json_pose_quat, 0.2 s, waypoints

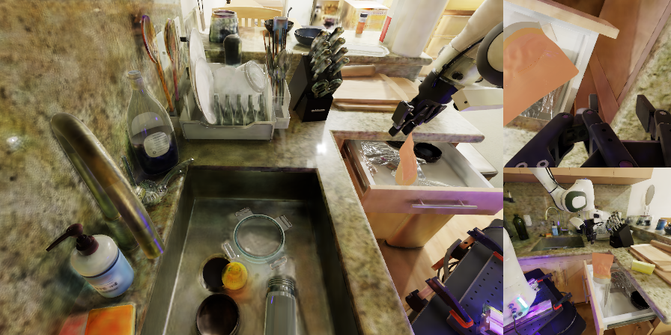R 477 -35 290, 21 5 -98, 29 95 11, 45. Camera 277 616 650, 58 -45 -68, -59 -81 3
{"arm": {"position": [0.477, -0.035, 0.290], "rotation": [0.101, 0.154, 0.982, 0.041], "gripper": 0.045}}

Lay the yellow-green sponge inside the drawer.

{"arm": {"position": [0.507, -0.133, 0.290], "rotation": [0.064, 0.308, 0.949, 0.018]}}
